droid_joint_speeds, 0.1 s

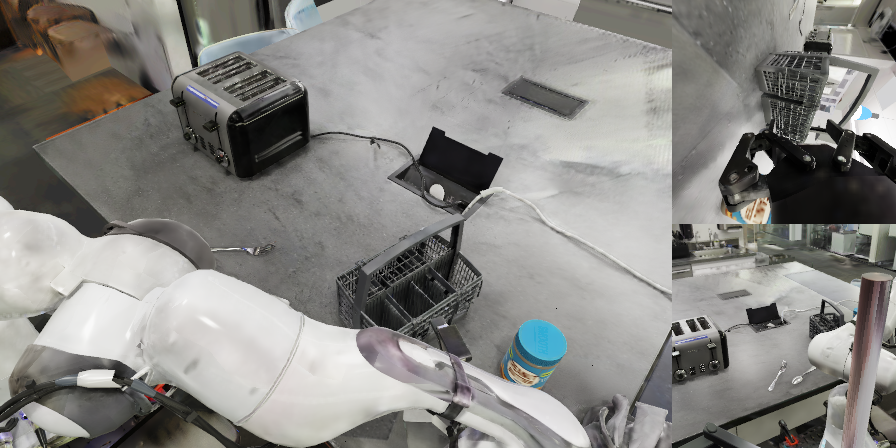R joints -68 65 2 -59 59 77 -51, 469 -483 97, 60 76 -27, 6 29 95, 88. Camera 67 -619 765, 52 46 -72, 66 -75 0

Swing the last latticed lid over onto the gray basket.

[-0.01, 0.04, 0.02, -0.04, 0.03, 0.01, -0.03, 0.00]
